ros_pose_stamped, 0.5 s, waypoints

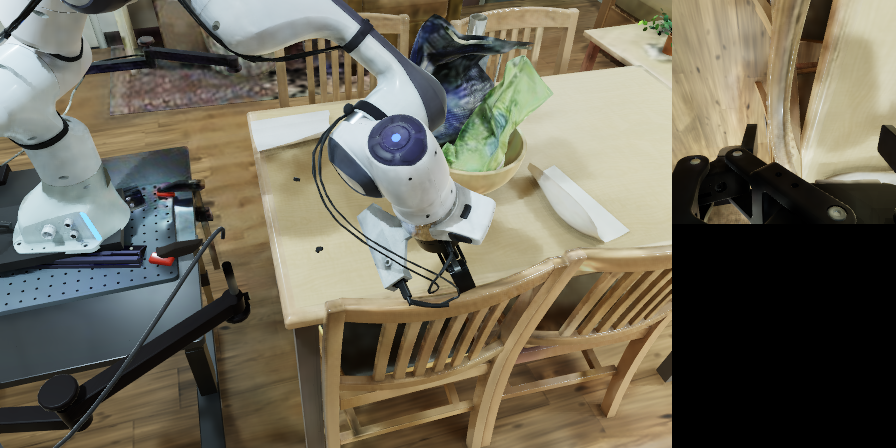R 623 -389 175, 42 12 -90, 0 99 13, 89. Camera 281 -882 835, 19 68 -71, 96 -27 0
pose: {position: {x: 0.6232, y: -0.3885, z: 0.1751}, orientation: {x: 0.015, y: 0.974, z: 0.065, w: 0.215}}
gripper: {position: 0.0886}

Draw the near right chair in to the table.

pose: {position: {x: 0.6254, y: -0.3912, z: 0.1734}, orientation: {x: 0.015, y: 0.974, z: 0.062, w: 0.216}}
